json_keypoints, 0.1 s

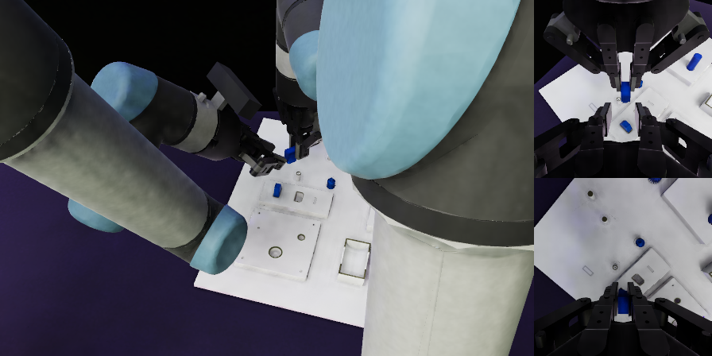R 506 -57 107, 0 0 -100, -87 -49 0, 11. L 483 -10 110, 35 -61 -71, -87 -49 0, 28. Camera -115 -3 713, 67 0 -74, -1 -100 0
{"right": {"points": [505.8, -57.0, 226.6, 519.3, -49.9, 106.5, 492.4, -64.9, 106.6]}, "left": {"points": [440.6, 63.4, 194.8, 461.9, -22.1, 109.9, 503.2, 1.3, 110.0]}}

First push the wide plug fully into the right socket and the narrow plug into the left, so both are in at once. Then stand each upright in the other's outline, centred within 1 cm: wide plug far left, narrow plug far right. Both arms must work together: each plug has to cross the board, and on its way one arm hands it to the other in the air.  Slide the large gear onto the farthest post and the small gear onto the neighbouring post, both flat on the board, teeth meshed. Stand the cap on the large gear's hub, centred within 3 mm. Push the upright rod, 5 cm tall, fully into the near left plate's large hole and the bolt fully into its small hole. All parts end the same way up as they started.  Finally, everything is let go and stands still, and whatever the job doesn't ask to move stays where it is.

{"right": {"points": [505.7, -56.8, 226.6, 514.6, -52.4, 106.6, 497.1, -62.2, 106.6]}, "left": {"points": [444.4, 51.9, 190.5, 465.4, -33.8, 105.8, 507.0, -10.4, 105.9]}}
